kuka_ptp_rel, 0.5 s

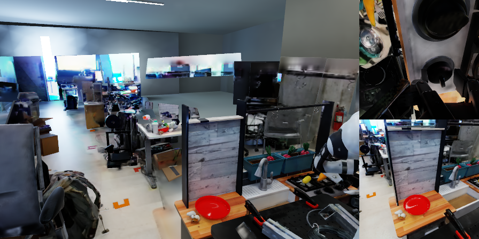R joints -43 95 -14 -41 8 158 49, 511 -636 0, 15 -38 -91, 98 -4 18, 41. Camera -240 619 691, 92 -30 -24, -31 -95 0

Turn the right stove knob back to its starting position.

PTP_REL {A1 -1.76, A2 -1.06, A3 3.50, A4 -1.03, A5 -8.19, A6 0.37, A7 -31.18}
GRIP(47.6)
